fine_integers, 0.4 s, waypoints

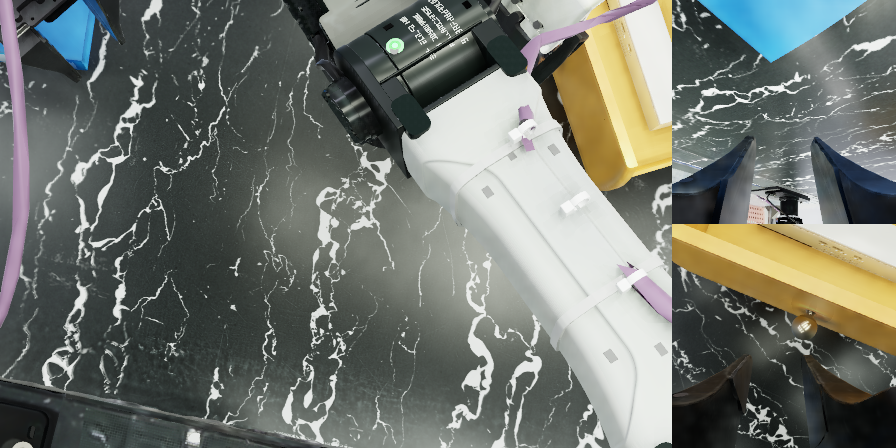R 381 -80 137, 62 -49 -61, -63 -78 -1, 39. L 331 237 82, -10 -10 -99, 84 -55 -3, 40. Camera 143 -9 767, 13 3 -99, 22 -98 0
38107,-7968,13713,24421,-8662,12038,3902,33096,23720,8185,27161,14767,-2165,4036

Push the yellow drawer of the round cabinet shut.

40440,-13802,14029,22717,-8576,13395,3811,33088,23741,8201,27160,14772,-2163,4155
